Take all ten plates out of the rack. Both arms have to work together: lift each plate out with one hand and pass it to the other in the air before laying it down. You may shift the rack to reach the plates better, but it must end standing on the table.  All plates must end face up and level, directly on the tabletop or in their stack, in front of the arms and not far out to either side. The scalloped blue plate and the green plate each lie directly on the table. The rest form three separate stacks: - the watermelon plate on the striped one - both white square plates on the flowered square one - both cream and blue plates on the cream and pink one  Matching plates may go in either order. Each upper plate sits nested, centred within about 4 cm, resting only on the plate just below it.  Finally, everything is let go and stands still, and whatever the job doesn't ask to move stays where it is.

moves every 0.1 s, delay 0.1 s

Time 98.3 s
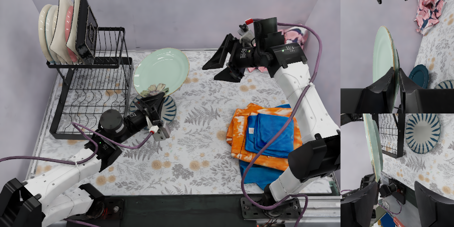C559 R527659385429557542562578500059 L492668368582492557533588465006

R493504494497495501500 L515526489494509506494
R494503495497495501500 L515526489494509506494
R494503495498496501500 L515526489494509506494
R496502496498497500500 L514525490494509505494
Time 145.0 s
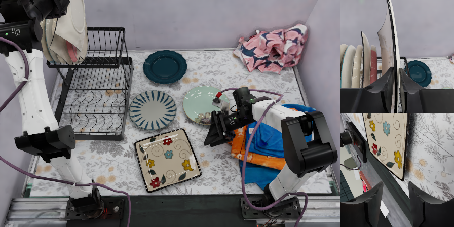C559 R528721351420560491557579520039 L421616420517515597597481486009

L500496501
hold
L499502502
L499503502
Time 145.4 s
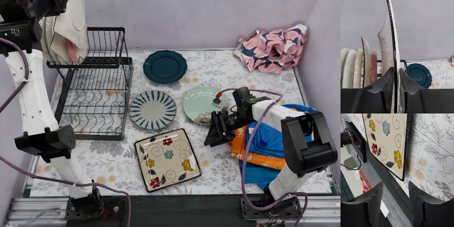C559 R528721351420560491557579520039 L421614420517512598597482486009

L499503502
L499505502
L499508503
L499510504
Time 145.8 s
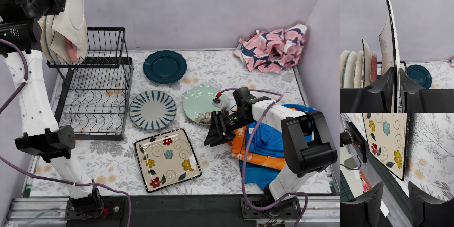C559 R528721351420560491557579520039 L421612420517511598597482485009

L499510504
L499509504
L499509504
L499509503
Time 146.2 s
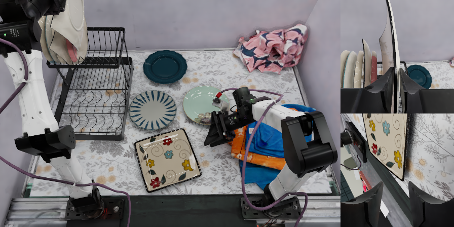C559 R528721351420560491557579520039 L421612420517511598597482485009

L499508503
L499506501
L499505500
L500505500
L500505500
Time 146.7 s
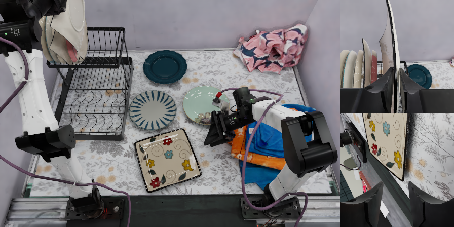C559 R528721351420560491557579520039 L421614421517512598597482486009

L500503500
hold
L500497498
L500497498
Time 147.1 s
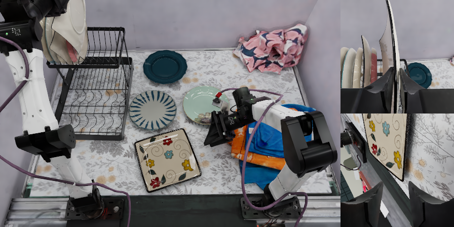C559 R528721351420560491557579520039 L421615421517514598597481486009

L500497498
R503494502500501501500 L514499494
R506488505500502502500 L528501489500501502492
R506487505500502502500 L528500488
R506484505501502503500 L533489478505503504492
R505482503501502503500 L531479470511502507492
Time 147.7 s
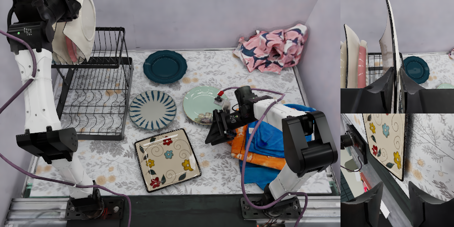C559 R529720353420560493558580519039 L429623422520521596597480484009

R505480503501502504500 L533476463514502509492
R504481503501501503500 L524469470515501508492
R505476504502502504506 L526468472517502508492
R507473504502502504506 L525475476517503509492
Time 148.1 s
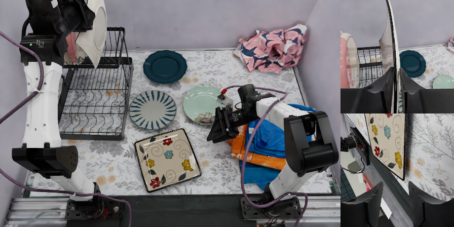C559 R531719354419559494557580517040 L440624413523520595597487479009

R509470505502503505505 L528484476516502511492
R508472504502502504500 L522484479514502509492
R507473503502502504500 L523478478516502509492
R506473502502502504500 L522474477519502510492
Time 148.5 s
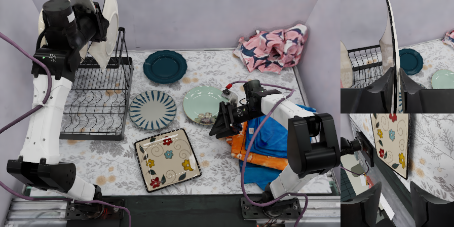C559 R533714357418557498556582515044 L451626406528517594596496472009

R507472502502502504500 L523475475520501511492
R509469504502503505506 L528475472520503511492
R509468504502503505506 L529474472520503510492
R510468504502503505500 L528475473520502510492
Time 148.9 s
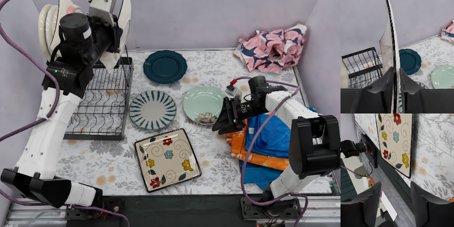C559 R535709359417555501555583514048 L462628399534513593593509465009

R507473501502502504500 L517476481518500508492
R506473500502501504500 L516477481517499508492
R506474499501501504500 L516479481517499508492
R507472501502502505500 L521482478518499510492
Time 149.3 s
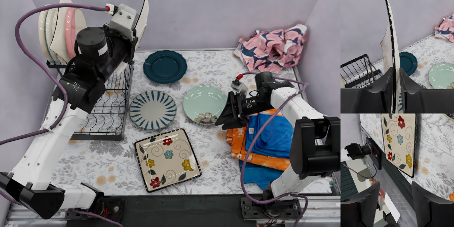C559 R538704362415553504553584512050 L473628392540508591589521460009

R505475500502502504500 L516481481516500507492
R506473501502502505505 L515485481517501508492
R508469502502503505505 L512490483519501509492
R509467504502503505500 L510493483519500510492
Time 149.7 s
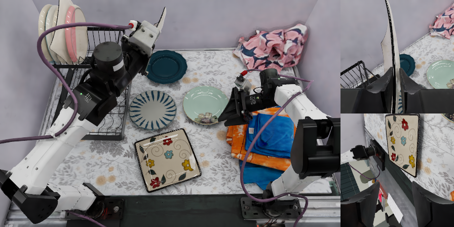C559 R540700364414551506552585511052 L483630385545505589583533456009

R510466504502504505500 L513500481519502511492
R509466502501504505500 L513503482520504511492
R508468501501503505500 L508503485521503510492
R507468501501503505506 L508505485521503511492
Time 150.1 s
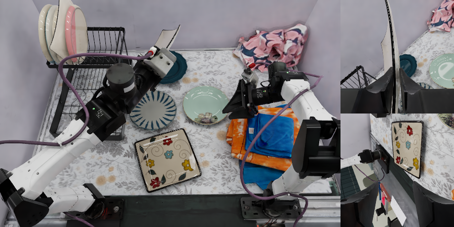C559 R543693367413549512550586510054 L490639378551503586575548453009

R506469501501503505506 L509503485522504511492
R504472500500503505500 L509499486521504509492
R503470501500503505500 L511500484522505510492
R502467502499504506500 L512502484522506510492
